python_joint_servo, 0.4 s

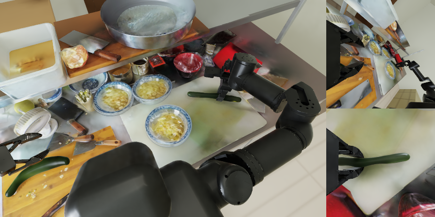R joints 60 -91 -53 -93 -14 41 73, 380 -585 34, 4 4 -100, 78 -63 0, 32. L joints 52 78 56 -124 47 -1 -51, 394 229 218, 34 -84 -43, -90 -15 -41, 54. Camera -20 -46 819, 50 -24 -83, -44 -90 0
right.servo_j([1.045, -1.592, -0.932, -1.630, -0.250, 0.721, 1.280])
right.gripper.move(0.032)
left.servo_j([0.915, 1.365, 0.982, -2.160, 0.813, -0.011, -0.894])
left.gripper.move(0.054)

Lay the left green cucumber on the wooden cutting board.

right.servo_j([1.024, -1.580, -0.951, -1.645, -0.212, 0.735, 1.331])
right.gripper.move(0.000)
left.servo_j([0.918, 1.412, 0.910, -2.136, 0.931, -0.138, -0.857])
